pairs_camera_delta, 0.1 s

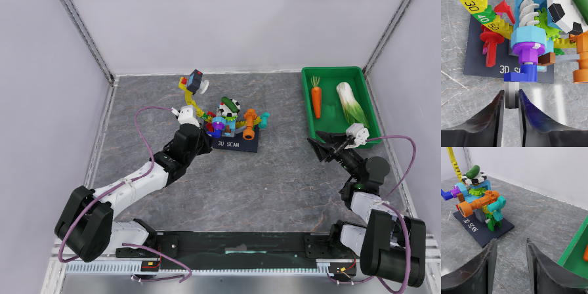R 293 -34 856, -64 -72 26, 77 -58 28, 33. L -44 -29 940, 29 -50 81, 90 -15 -42, 15. Camera 948, -4 -48 -88

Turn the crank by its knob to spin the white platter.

R: position x=+0 y=+0 z=+0 grip=-1 | L: position x=+27 y=-2 z=-13 rotation rx=+0.6 ry=+4.4 rz=+0.8 grip=-15
